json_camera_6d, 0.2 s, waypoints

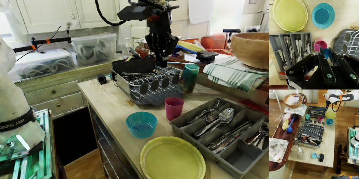R 88 -89 498, 14 87 48, -49 -36 79, 20. Camera 404, -6 -90 -44
{"arm": {"position": [0.088, -0.089, 0.498], "rotation": [-0.860, 0.346, -0.376, -0.491, -0.359, 0.793], "gripper": 0.020}}

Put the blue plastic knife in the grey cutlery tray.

{"arm": {"position": [0.160, -0.035, 0.468], "rotation": [-0.837, 0.394, -0.380, -0.517, -0.340, 0.786], "gripper": 0.000}}
